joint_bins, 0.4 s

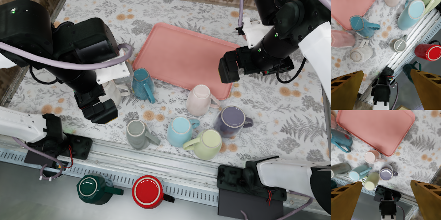R joints 23 76 86 -86 0 0, 221 -202 245, 21 9 -97, 42 -91 0, 93. L joints -65 67 75 -87 -1 -10, 94 131 224, 10 -17 -98, -79 -61 2, 93. Camera -119 -67 701, 40 8 -91, 20 -98 0

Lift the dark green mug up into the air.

128 128 128 128 128 128 255 71 118 116 126 122 92 255
